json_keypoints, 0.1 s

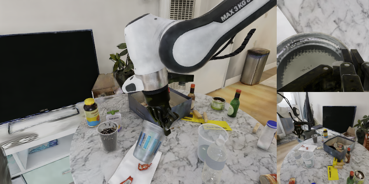R 505 268 236, -20 -16 -97, -97 19 17, 6. Camera 267 612 584, 65 -61 -44, -69 -72 -2
{"arm": {"points": [528.8, 286.2, 352.2, 517.5, 265.1, 233.9, 492.3, 270.0, 238.3]}}

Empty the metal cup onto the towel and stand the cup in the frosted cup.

{"arm": {"points": [545.2, 277.3, 370.1, 525.0, 240.7, 257.2, 506.7, 248.6, 259.7]}}
